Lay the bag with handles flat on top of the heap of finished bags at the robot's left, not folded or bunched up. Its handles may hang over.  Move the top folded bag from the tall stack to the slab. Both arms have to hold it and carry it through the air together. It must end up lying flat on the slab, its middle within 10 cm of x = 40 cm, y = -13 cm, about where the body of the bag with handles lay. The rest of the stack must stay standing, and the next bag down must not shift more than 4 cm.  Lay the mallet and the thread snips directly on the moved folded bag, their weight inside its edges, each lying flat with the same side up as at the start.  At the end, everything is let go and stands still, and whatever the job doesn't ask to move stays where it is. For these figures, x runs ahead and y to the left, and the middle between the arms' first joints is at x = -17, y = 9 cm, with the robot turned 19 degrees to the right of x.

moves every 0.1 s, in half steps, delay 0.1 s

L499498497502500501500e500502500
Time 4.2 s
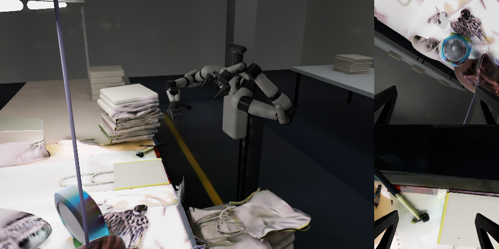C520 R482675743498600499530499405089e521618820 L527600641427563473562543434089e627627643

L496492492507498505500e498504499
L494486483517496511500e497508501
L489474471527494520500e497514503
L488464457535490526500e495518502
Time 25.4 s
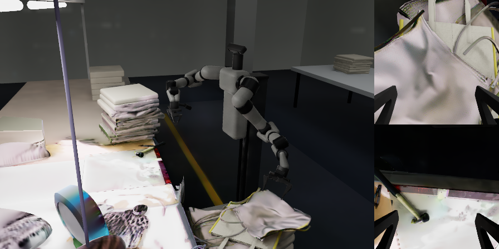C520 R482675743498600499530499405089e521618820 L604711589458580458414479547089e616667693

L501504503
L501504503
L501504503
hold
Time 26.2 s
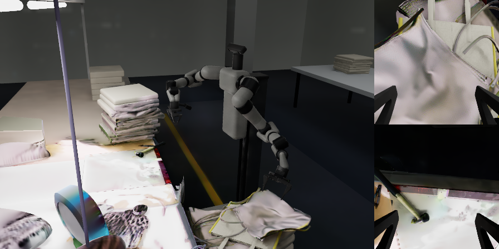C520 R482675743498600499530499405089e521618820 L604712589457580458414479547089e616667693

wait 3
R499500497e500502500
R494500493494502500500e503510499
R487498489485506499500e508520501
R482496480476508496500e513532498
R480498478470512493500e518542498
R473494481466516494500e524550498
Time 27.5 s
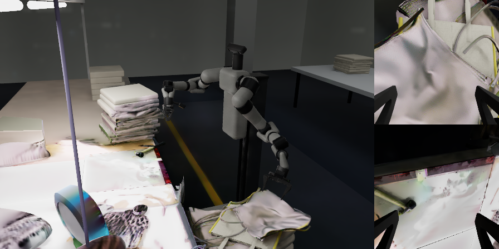C520 R471670739496592461513462408089e529632820 L604712589457580458414479547089e616667693

R463474544451532499500e564558494
R469474561451534499500e571554492
R476476583452536502500e578550490
R487472600453536506500e585544489
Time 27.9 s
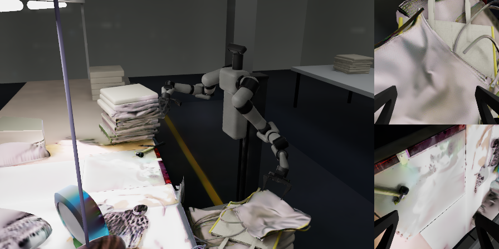C520 R462662750482574436495434425089e542643818 L604712589457580458414479547089e616667693

R499472614457538508500e588538487
R512472626462538510500e588530485
R525470629468538512500e587522483
R536470628474536514500e585516484
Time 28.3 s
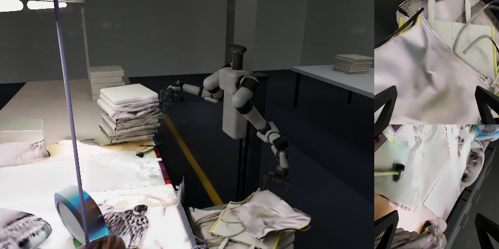C520 R461654774458552426485415449089e559650816 L604712589458580458414479547089e616667693

R546470619478532513500e578508484
R549470610483530513500e570504483
R549470593487526512500e561500484
R545474574490520511500e550498486
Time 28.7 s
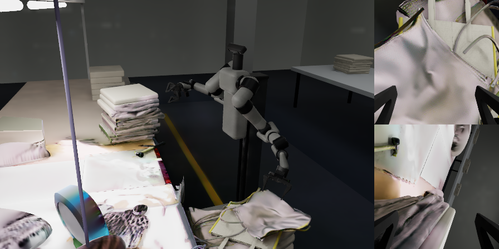C520 R470647797437537432485408464089e573651813 L604712589458580458414479547089e616667693

R538482554493514508500e536498490
R524490532496508505500e522500493
R510496512e510500497
R505498504
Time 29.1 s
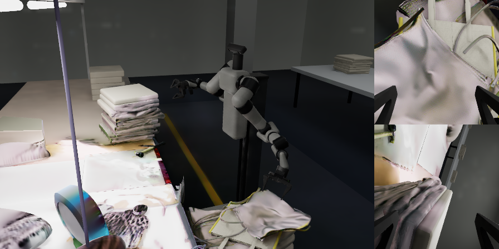C520 R476643806429531436487406469089e579651811 L604712589458580458414479547089e616667693

R503498503
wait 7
R495500509497502501500e495500502
R477498528492506504500e483500506
R453498553487512506500e463498514
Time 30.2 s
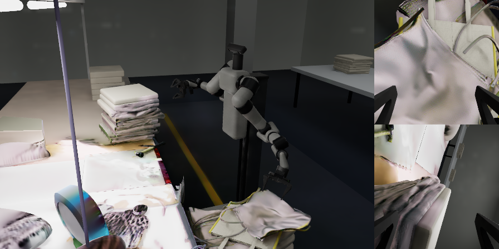C520 R476643807429530436487405470089e580651811 L604712589458580458414479547089e616667693

R430498575482516508500e444496520
R420494592479520511500e432490524
R415498605478524513500e425486524
R418500606483526513500e423480523
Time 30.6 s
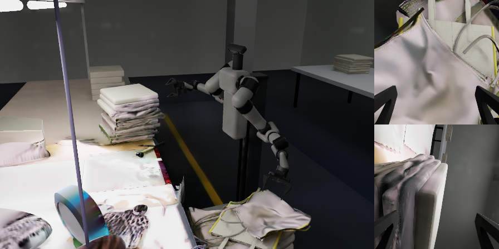C520 R463643826419514444491401487089e569650815 L604712589458580458414479547089e616667693

R425500605486526510500e426476522
R437496596490524511500e431472520
R451496582495520509500e441474517
R465496562498516506500e454478511
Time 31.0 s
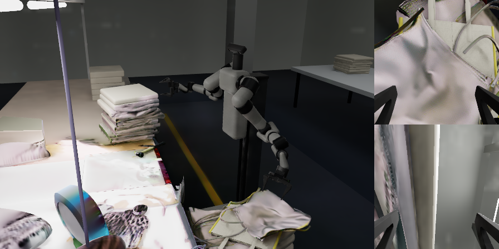C520 R451645847409502458498400499089e556646819 L604712589458580458414479547089e616667693

R478492537499510504500e472484507
R487496512e486492503
R491500501
R494502498
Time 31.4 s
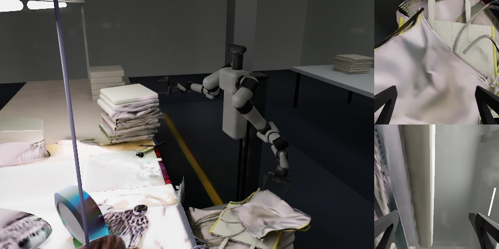C520 R448644853407499464501400501089e551643820 L604712589458580458414479547089e616667693

R494502498
R494502498
R494502498
R496502499
hold
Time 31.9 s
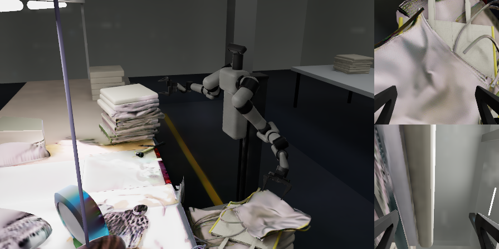C520 R448644854407499464500400501089e551643820 L604712589458580458414479547089e616667693

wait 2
R487504495500500500495
R477508492500498500495
R474506490500498500492
R474502495499500502492
